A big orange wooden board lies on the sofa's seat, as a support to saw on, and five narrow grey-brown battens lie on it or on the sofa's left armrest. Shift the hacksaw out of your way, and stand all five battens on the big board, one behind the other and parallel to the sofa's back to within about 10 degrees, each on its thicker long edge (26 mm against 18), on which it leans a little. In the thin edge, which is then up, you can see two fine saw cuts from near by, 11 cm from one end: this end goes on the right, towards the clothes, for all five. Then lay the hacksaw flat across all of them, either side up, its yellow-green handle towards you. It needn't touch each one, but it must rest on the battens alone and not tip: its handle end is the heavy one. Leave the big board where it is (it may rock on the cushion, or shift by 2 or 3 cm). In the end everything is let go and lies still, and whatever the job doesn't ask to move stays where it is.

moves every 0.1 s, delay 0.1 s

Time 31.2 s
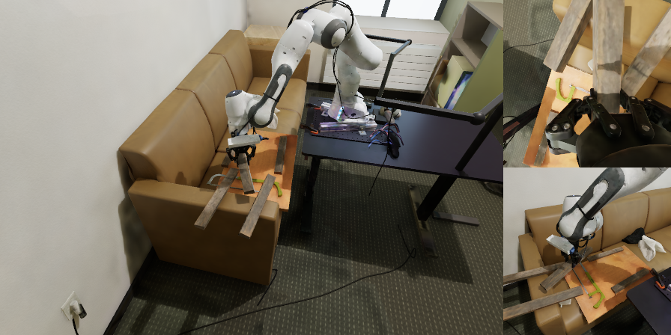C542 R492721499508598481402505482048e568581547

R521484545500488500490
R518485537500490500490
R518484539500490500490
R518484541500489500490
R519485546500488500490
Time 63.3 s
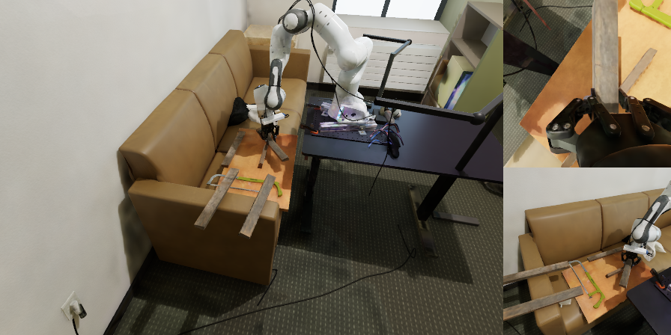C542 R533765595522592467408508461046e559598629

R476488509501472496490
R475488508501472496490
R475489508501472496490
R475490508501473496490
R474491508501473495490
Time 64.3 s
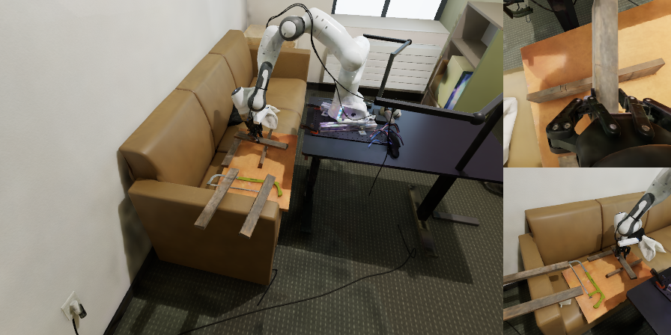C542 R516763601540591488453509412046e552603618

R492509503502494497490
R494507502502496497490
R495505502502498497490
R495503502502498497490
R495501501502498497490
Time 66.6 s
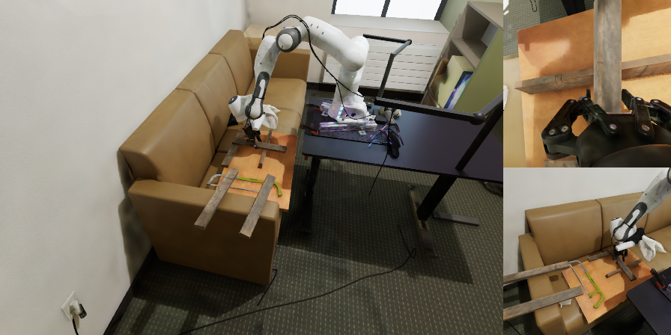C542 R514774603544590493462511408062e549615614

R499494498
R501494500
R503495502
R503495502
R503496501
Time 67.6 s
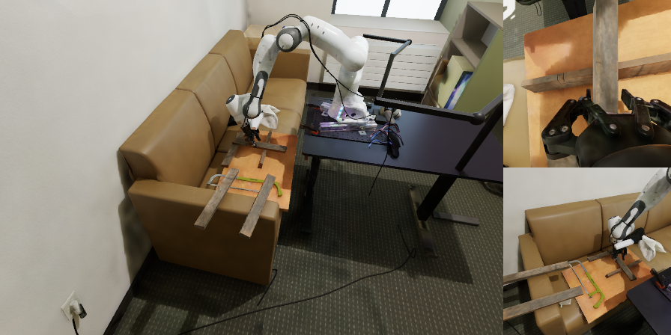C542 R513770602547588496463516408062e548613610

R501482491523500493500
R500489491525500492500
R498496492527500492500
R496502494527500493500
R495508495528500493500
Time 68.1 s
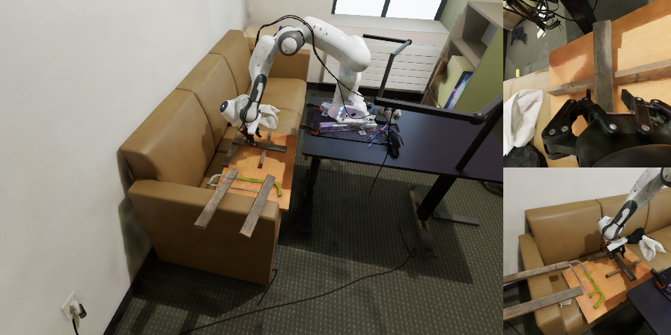C542 R514762597557580518467543416062e545611594

R494513497527498494500
R493517499527496495500
R492520502526492498500
R491522504525489500500
R491523505524486502500
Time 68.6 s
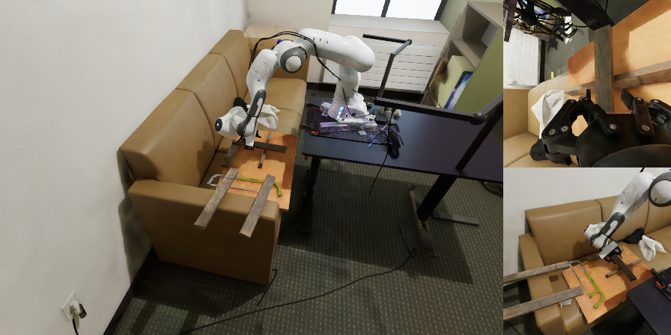C542 R514761593563565543476569431062e545622577

R491522506523484503500
R491522506522482504494
R491521507521481505494
R492522508519482505494
R493523509517484505500
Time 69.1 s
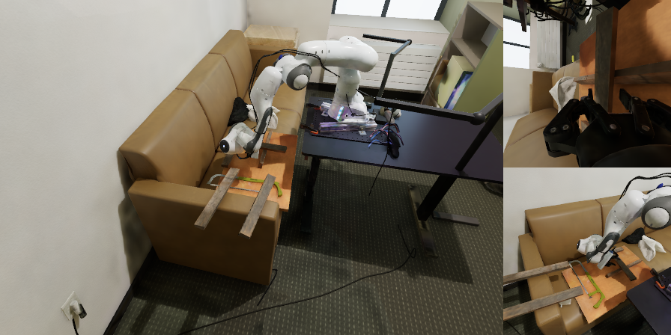C542 R513765592551551569488584447055e549635564

R495524513512488504500
R496525516509491504500
R498522520506495503500
R499519521504497503500
R499515517503498503500
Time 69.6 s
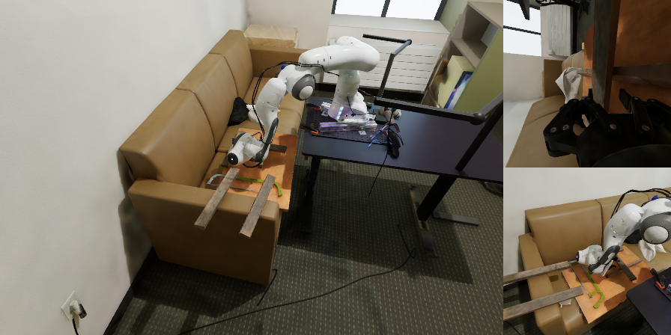C542 R514770595542543580493589456055e552643559

R499513515502498503500
R500513513501498503500
R501513514500498503500
R502513513500498503500
R503513514500498503500
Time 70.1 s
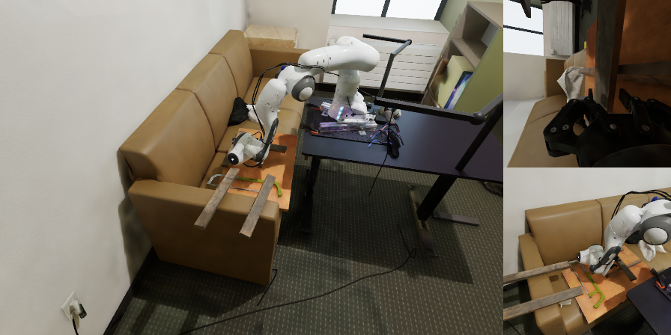C542 R514770598542541581494590457055e552644560

R503513514500498504500
R503513512499498504500
R502512510499498504500
R502511508499499503500
R501510506499499503500
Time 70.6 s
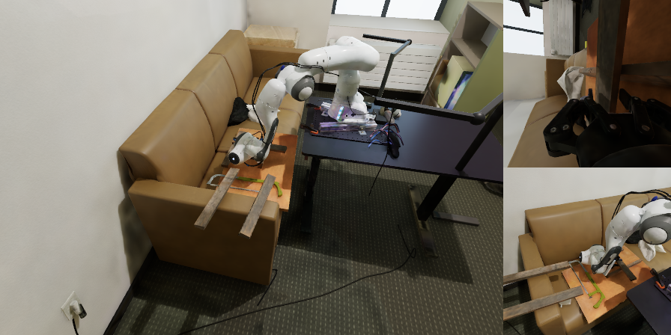C542 R515771601541541581493591458055e552644560

R501510505499498503500
R501510505499498503500
R502508504
R502506502
R502503500
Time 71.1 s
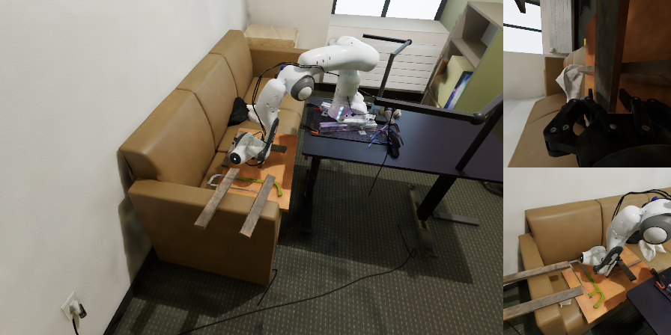C542 R514773602539542582492590458055e552644561

R501501498
R500499498
R500499498
hold
hold
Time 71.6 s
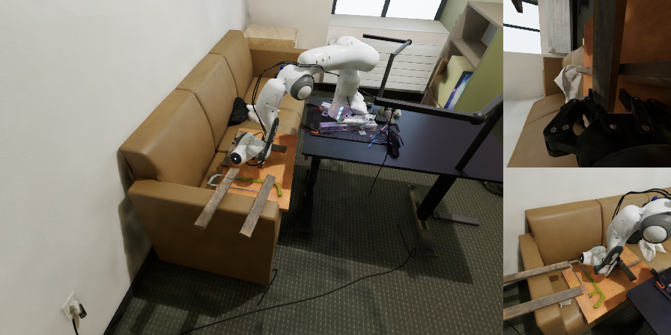C542 R515774602539543582491590457055e552644561

hold
hold
R500498502500500500460
R500497502500500500460
R501495504500500500460
R501494504500500500460
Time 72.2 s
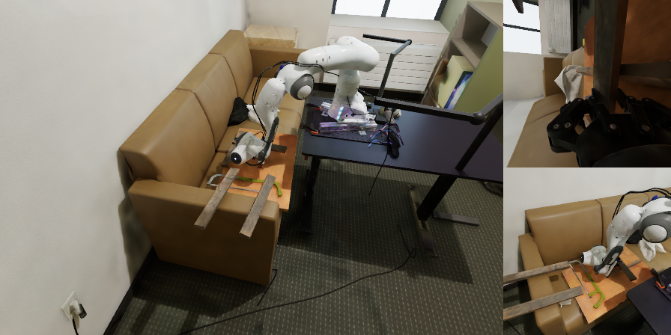C542 R515773603539542582492590457039e551643561

R502494505500500500465
R503492507500500500468
R503489507500500500470
R503486508500500500471
R503488506500500500473
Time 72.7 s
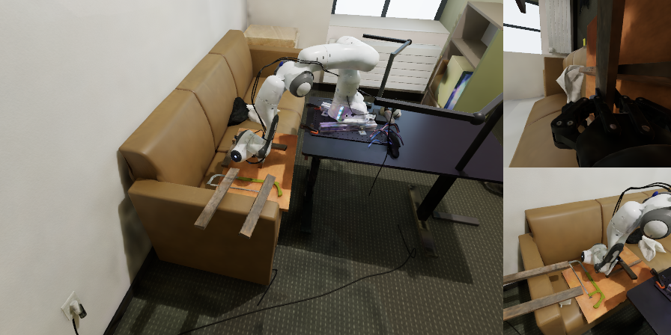C542 R515770603539543582492590457027e551640561

R502490505501500500475
R502493504501500500477
R500494503501500500477
R499494502501500500477
R498493502
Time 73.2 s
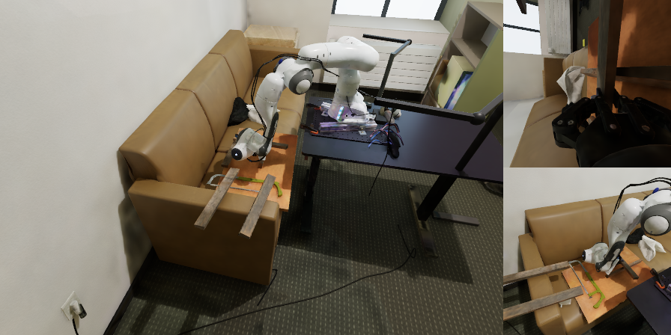C542 R516769604539544581491589456024e550637562

R498494502
R498495502
R499496503
R499497503
R500498502
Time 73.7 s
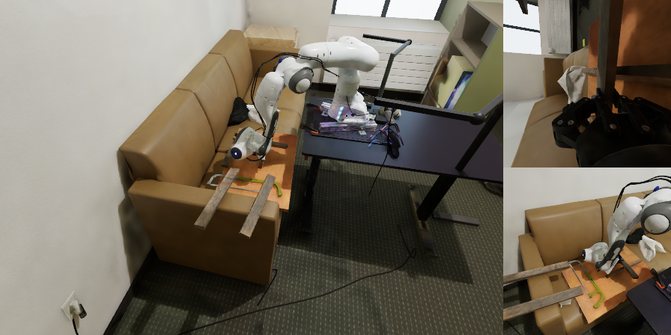C542 R516768604539544581491589456024e550635562

hold
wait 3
R500494500497500500490
R500489500493500501490
R499482499487500503490
R499477499481501504490
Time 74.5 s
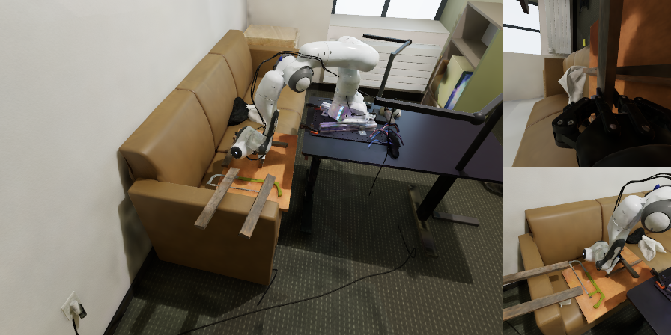C542 R516767605539545580491589455024e549632562

R501475500478505505490
R503476499476508504490
R504483498477512505490
R503490495478515505490
R502497493480518506490
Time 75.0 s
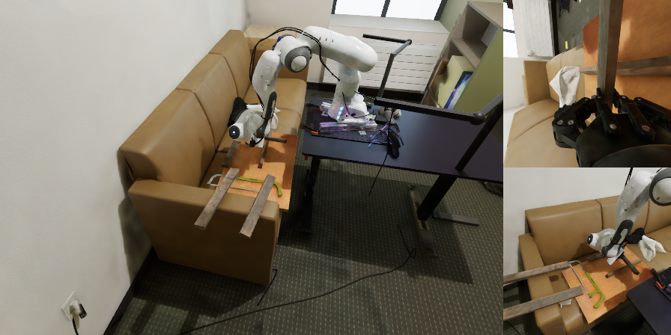C542 R514759607540563566480577439024e546614571

R500501491481519507490
R498503491482520509490
R496503491483520510490
R494502491484521511490
R493501491484521512490
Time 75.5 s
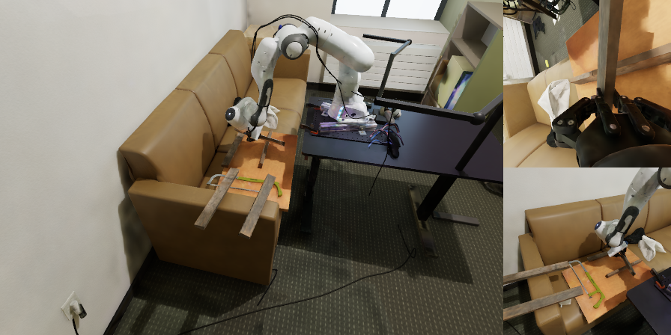C542 R514759608545578544459562433024e546606584

R491500491485522513490
R491499491487522514490
R490499492488523515490
R490498492489523515490
R490498492490523516490
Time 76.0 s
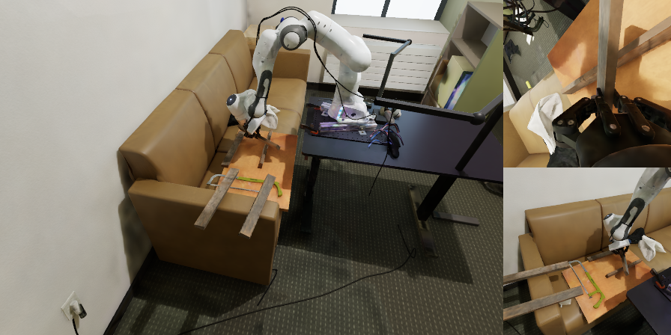C542 R512760608541589521435545439024e547601595

R489497493491523516490
R488497494492524517490
R488496494492524517490
R487495495493524517490
R487494496494524517490e507488513
